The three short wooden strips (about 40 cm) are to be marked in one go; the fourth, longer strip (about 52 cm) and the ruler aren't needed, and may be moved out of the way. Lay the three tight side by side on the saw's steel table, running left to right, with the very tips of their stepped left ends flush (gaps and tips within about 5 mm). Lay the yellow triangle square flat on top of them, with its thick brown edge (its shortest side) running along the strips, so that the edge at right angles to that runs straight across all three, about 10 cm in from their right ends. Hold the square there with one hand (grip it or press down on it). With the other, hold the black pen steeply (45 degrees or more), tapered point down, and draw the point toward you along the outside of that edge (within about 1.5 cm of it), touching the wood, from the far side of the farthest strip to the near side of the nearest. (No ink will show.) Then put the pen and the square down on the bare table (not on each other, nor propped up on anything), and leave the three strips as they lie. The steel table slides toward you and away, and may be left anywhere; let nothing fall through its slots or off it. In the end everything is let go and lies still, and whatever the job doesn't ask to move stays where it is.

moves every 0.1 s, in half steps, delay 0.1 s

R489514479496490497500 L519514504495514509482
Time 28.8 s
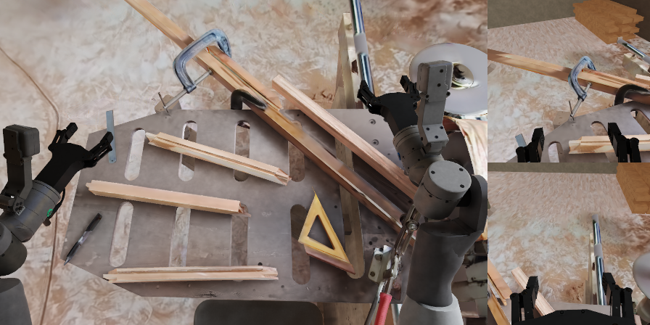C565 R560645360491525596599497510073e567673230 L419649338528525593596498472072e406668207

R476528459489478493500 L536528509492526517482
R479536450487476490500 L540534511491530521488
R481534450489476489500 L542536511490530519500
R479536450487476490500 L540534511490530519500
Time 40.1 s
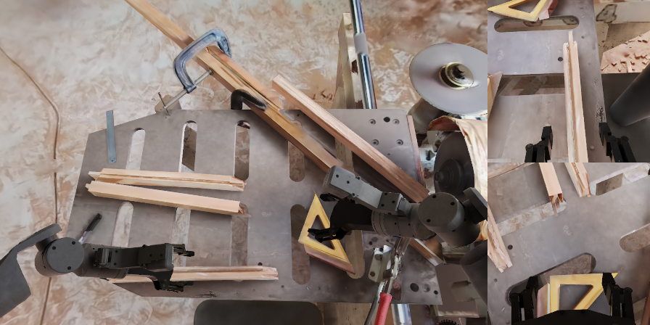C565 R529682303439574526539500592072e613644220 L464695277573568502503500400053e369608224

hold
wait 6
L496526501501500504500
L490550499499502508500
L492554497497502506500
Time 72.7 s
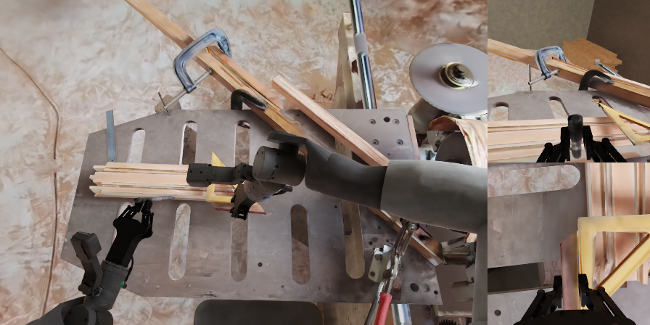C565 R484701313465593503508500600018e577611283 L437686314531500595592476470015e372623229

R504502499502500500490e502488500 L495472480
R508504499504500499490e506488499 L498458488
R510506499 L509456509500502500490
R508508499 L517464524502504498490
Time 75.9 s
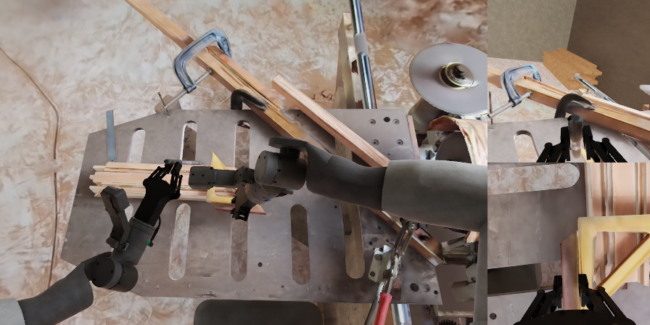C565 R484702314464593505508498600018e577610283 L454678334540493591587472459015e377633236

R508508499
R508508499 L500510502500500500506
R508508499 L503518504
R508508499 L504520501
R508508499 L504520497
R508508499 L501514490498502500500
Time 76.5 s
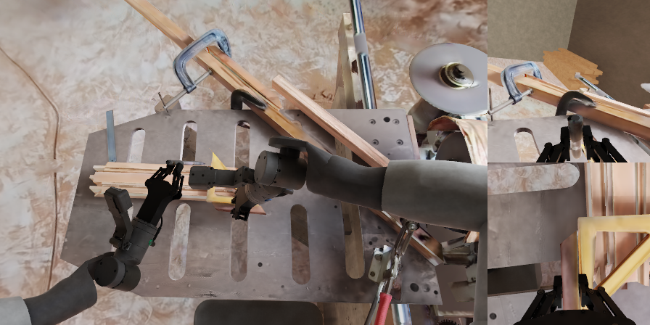C565 R484702314464593505508498600018e577610283 L455681335540493591587472460015e378635237

R508508499 L498508484
R508508499 L497504478496500503500
R508508499 L497504476
R508508499 L498504472496502501500e491494477
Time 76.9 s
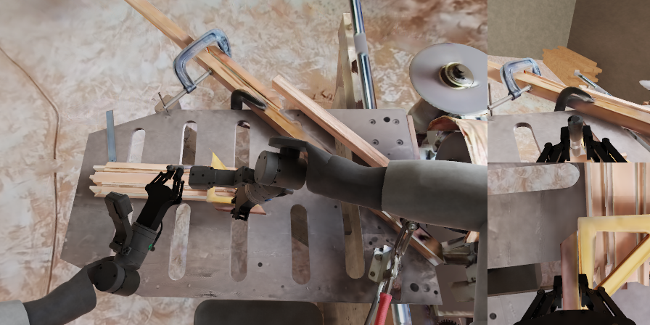C565 R484702314464593505508498600018e577610283 L455682332541494591587473459015e377634236

R508508499 L498504470494502501500e491492475
R508508499 L496504468
R508508497 L496504468496500503500
R508508497 L498504470494500503500
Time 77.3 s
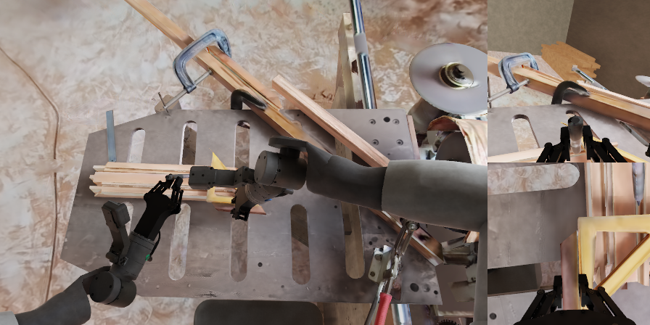C565 R484702314464593505508498600018e577610283 L455683326541496591587472459015e376633232

R508508499 L500502470
R508508499 L498502468496502503500
R508508497 L498502468
R508508497 L498502468494502503500
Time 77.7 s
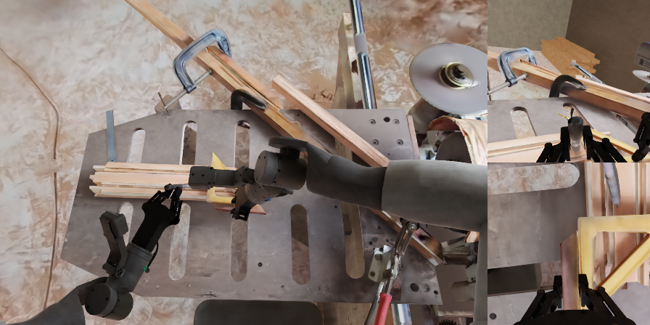C565 R484702314464593505508498600018e577610283 L455683320542499591587473459015e374630230

R508508499 L498504468494502501500
R508508499 L496504470
R508508497 L498504470496500503500
R508508497 L498504468494500503500
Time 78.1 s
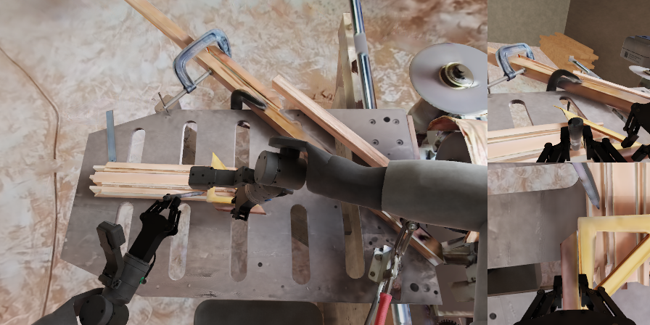C565 R484702314464593505508498600018e577610283 L455683314543502590587472459015e373627228

R508508499 L498504468494502503500
R508508499 L494496472
R508508497 L489488479
R508508497 L482478488
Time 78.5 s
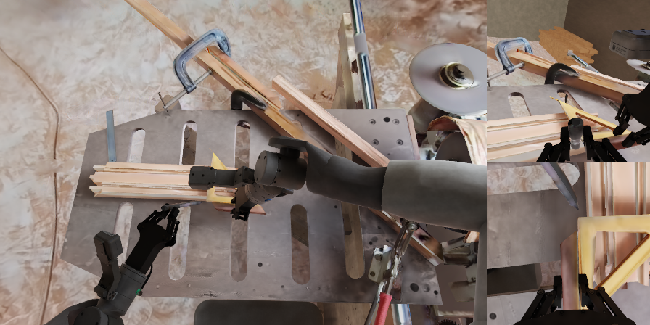C565 R484702314464593505508498600018e577610283 L454682309544505590587473459015e371624226

R508508499 L477472493
R508508499 L486480498
R508508497 L496492501
R508508497
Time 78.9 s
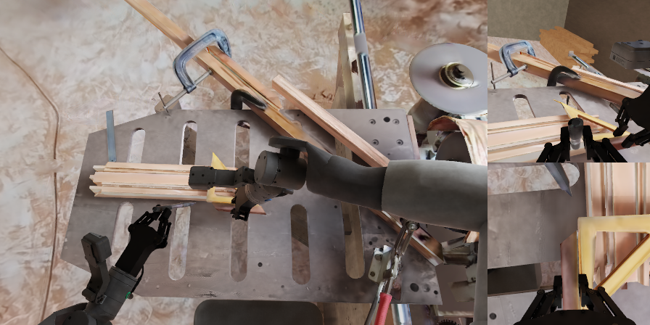C565 R484702314464593505508498600018e577609283 L451679308544505590587473459015e370618224

R508508499
R508508499
R508508497
R508508497
R508508499
R508508499
R508508497
R508508497
R508508499
R508508499
R506496499 L496506499484504502500
R504486499 L494512499469508506500
R508478499 L494506499467510510500
R510474503 L496504501469510508500
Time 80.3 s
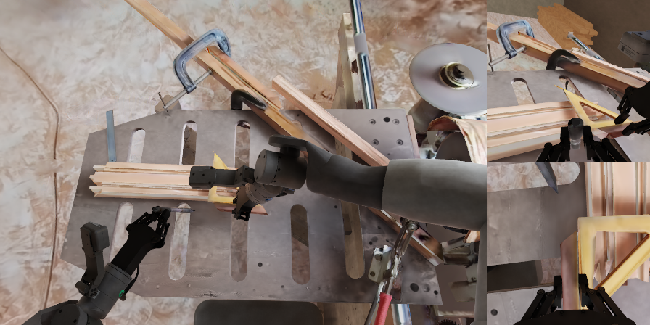C565 R485702313465594504508498600018e577609283 L450682307546520586586469461015e369612221

R542480511 L494506501469510508500
R566488514 L494506501471510508500
R556496511 L496500503482506504500
R554496509 L496500503484506504500
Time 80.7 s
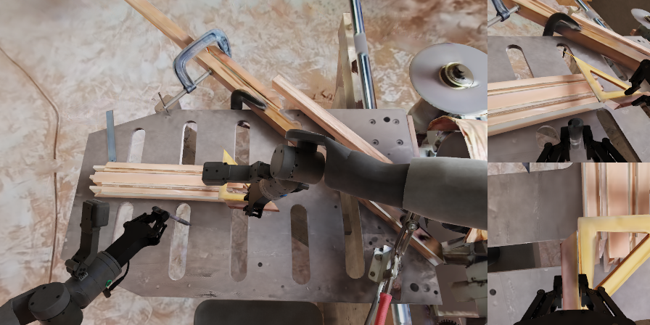C565 R493699314465594504508498600018e583605281 L449684307550541576586464463015e369603217

R564496508 L496508499475508507500
R564498512500500502490 L494502503481506507500
R562496508 L497500504483506506500
R570496509 L494510501475506507500
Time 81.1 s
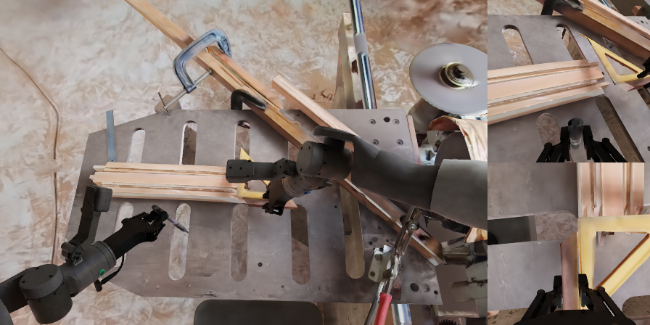C565 R504699316464593503506499600018e591603277 L448686306552555566585462465015e369601216

R562496510 L493504505480506505500
R562500510e537504473 L495504507479508507500
R568504509e538506469 L494512501471508510500
R547504506 L497502508485504506500
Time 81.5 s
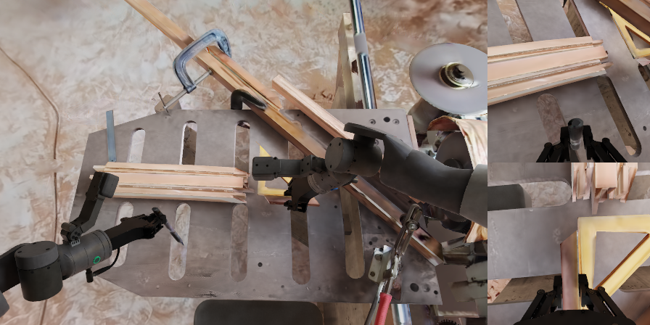C565 R517699317464593504506498600018e598602272 L447688305552569550586459468015e369602217

R537514503498502500490 L495504509485506506500
R539524503 L492514499473510512500
R541540503 L493510507474510516500
R532548500 L495510509476512515500
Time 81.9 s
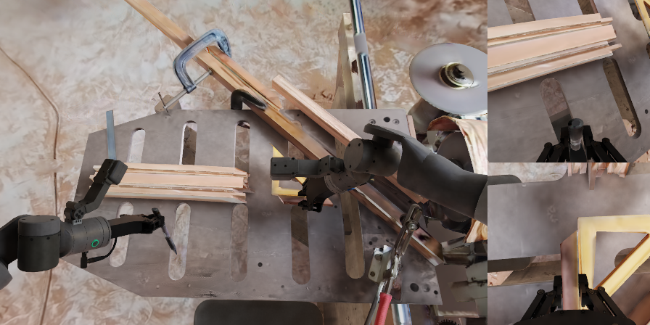C565 R524703318464593503506499600018e601603270 L445690304548580534587460470015e369608222

R522542499 L495512507476512517500
R516534498 L493512507478512519500
R508522499 L495512507481516521500
R504516499 L495514507481516523500
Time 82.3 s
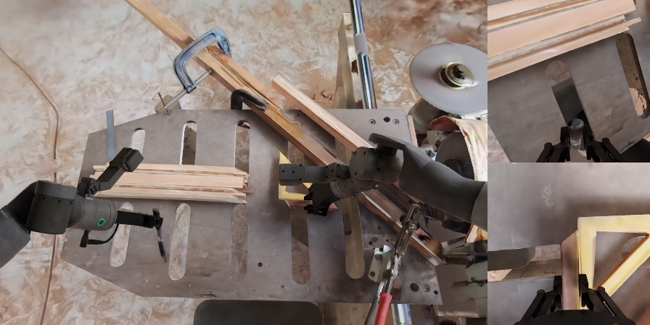C565 R528711318464593503506499600018e602606269 L443693304539591514589467469015e372617234

R500506500 L497516504481516523500
L495518505483518524500
R496500499500498502514 L493518505486518528500
R496500499500498502514 L487516506486520530500
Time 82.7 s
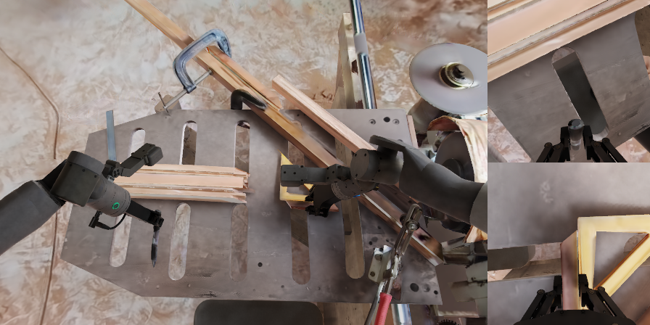C565 R529712318464593503507499600019e602607269 L442697303523597497590477462015e377619248

R498500498498500500512 L485516506486520530500e548416591
L481514507486520532500
R500480500e509500491 L483516506486518532500
R500460502e516492486 L484518504488518530500
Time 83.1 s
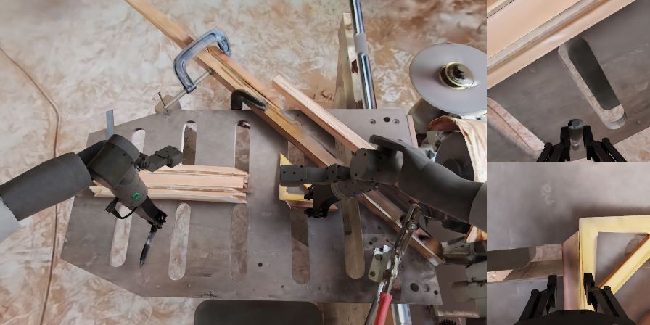C565 R528712318464593502506500600031e602607269 L440701303502599484587491452015e387605265

R501446506501502510500 L486524504491514523500
R503442510504502516500 L486530504492510517500e556480541
R506442511503502524500 L492538501495506509500e538496527
R506442513504500528500 L494540503
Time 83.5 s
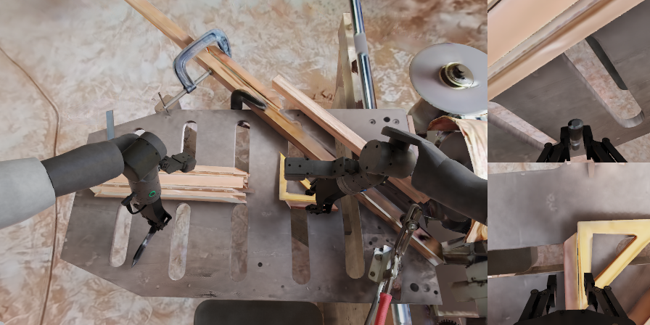C565 R528702318457590502506500600031e606605265 L439706304487597478583499445015e399599276

R512444517504502528500 L496542499
R510442517504502530500 L497542496
R510464513502502518500 L500532498e520502514
R509490507 L502524498e522494513
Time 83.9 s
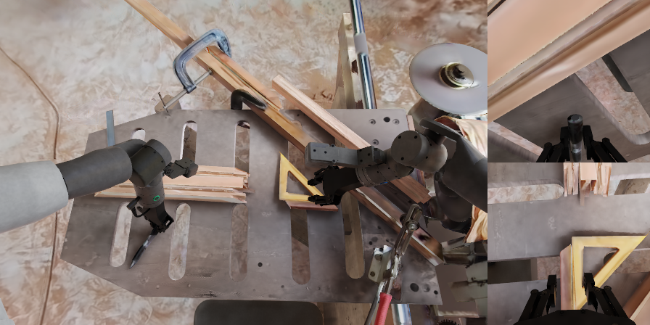C565 R528692320441580504505499600031e611605259 L438714304487597478583499444015e402602278

R504498501 L494510503
R504496501 L494504503
R504496501 L498502500500500502514
R504496501 L498502498500500502510
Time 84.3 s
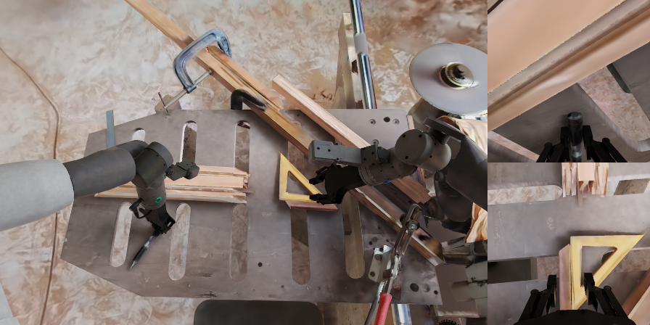C565 R529691320440580504506500600031e611605258 L438716304486597478583499445017e404601279

L498502500500502502507
hold
hold
hold
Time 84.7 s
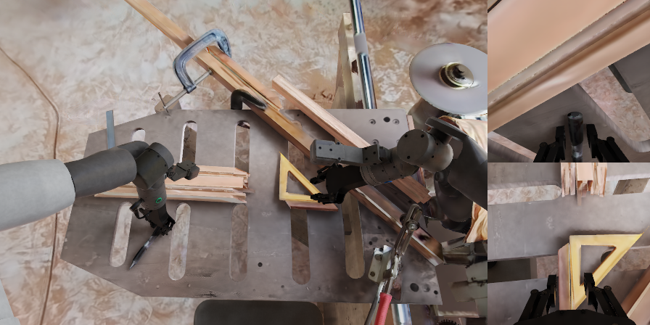C565 R529691320440580504506499600031e612605258 L438716304485597478583500444025e404601279

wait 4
L500482500
L500464500
L501452506506500497500
L499450504509500495500
L501454504513500490507
